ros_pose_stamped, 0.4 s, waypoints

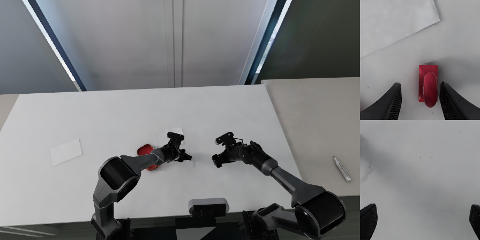R 265 -181 113, 39 19 -90, 43 -90 0, 99. L 313 36 35, 37 -9 -93, -31 -95 -3, 41. Camera -101 38 949, 56 -3 -83, -5 -100 0
right_pose: {position: {x: 0.2653, y: -0.1814, z: 0.1131}, orientation: {x: -0.952, y: -0.214, z: -0.215, w: 0.049}}
right_gripper: {position: 0.0988}
left_pose: {position: {x: 0.3127, y: 0.0362, z: 0.0346}, orientation: {x: 0.969, y: -0.155, z: 0.193, w: 0.014}}
left_gripper: {position: 0.0411}

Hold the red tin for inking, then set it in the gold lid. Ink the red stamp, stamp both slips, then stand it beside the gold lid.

right_gripper: {position: 0.0996}
left_pose: {position: {x: 0.3172, y: 0.0300, z: 0.0487}, orientation: {x: 0.966, y: -0.154, z: 0.209, w: 0.027}}
left_gripper: {position: 0.0424}
